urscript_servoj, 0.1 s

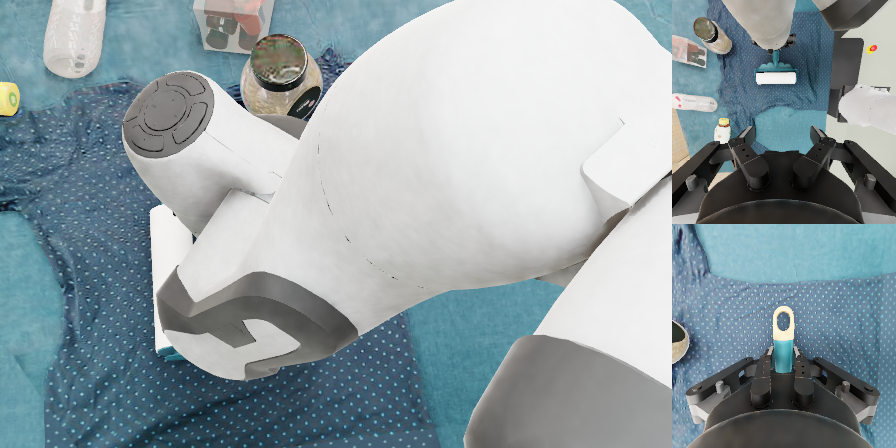R joints 39 17 1 -139 -15 149 96, 363 33 41, 1 -17 -99, -100 -3 0, 27. L joints 0 -40 1 -153 0 113 44, 330 254 307, -1 -2 -100, -100 -4 1, 85. Camera 78 -3 848, 37 -3 -93, -8 -100 0
servoj([0.6836, 0.2924, 0.0114, -2.4301, -0.2595, 2.6045, 1.6823]) # right
rq_move(173) # right
servoj([-0.0017, -0.7004, 0.0171, -2.6750, -0.0073, 1.9638, 0.7689]) # left
rq_move(0) # left

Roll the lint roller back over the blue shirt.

servoj([0.6431, 0.2416, -0.0340, -2.5168, -0.3067, 2.6286, 1.6434]) # right
rq_move(254) # right
